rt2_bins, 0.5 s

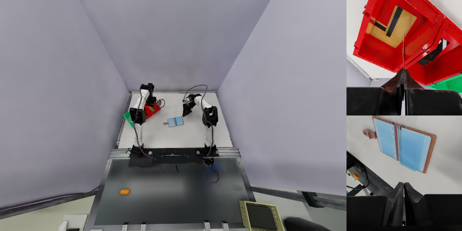R 355 -100 95, -14 59 -79, 17 -77 -61, 0. L 477 262 138, 10 1 -100, -97 22 -9, 0. Camera -162 13 954, 51 -1 -86, -1 -100 0

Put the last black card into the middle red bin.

0 128 128 130 128 126 129 255 116 142 130 142 139 99 255
